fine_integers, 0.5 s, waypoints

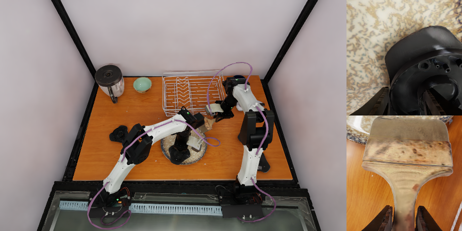R 368 -232 108, -12 32 -94, 96 27 -3, 18. L 233 -36 43, -14 11 -99, -94 30 16, 29. Camera -155 -12 967, 54 1 -84, -1 -100 -2
36827,-23195,10833,-17226,-22515,-2717,1828,23302,-3587,4257,18164,-24915,-2575,2938

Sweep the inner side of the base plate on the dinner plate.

36822,-23182,10843,-17254,-22481,-2731,0,21764,-2997,6184,18056,-24538,-2799,0
